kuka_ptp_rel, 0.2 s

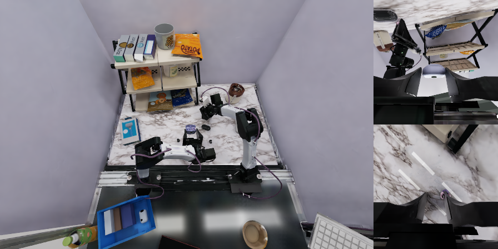R joints 19 121 78 -9 -19 -23, 456 -96 21, 44 51 -74, 75 -66 -1, 47. L joints -78 105 65 -46 -67 103, 236 19 165, 91 17 -38, -12 98 15, 63. Camera -166 47 964, 49 0 -87, -1 -100 0

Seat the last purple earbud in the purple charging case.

R: PTP_REL {A1 -0.07, A2 -1.92, A3 0.10, A4 -2.24, A5 -0.19, A6 -0.20}
L: GRIP(22.1)
